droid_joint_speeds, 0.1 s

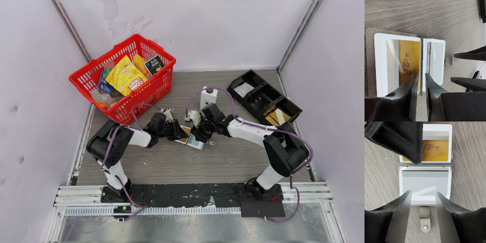R joints 38 92 52 -14 -19 -25, 267 -45 59, 23 60 -77, 93 -36 0, 39. L joints -31 102 36 30 25 -44, 283 22 29, 40 -74 -53, -20 -64 74, 11. Camera -171 10 952, 50 2 -86, -1 -100 -3

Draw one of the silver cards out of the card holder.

[0.00, 0.00, 0.00, 0.00, 0.00, 0.00, 0.54, 0.01, 0.05, -0.02, 0.10, 0.03, -0.03, 0.87]
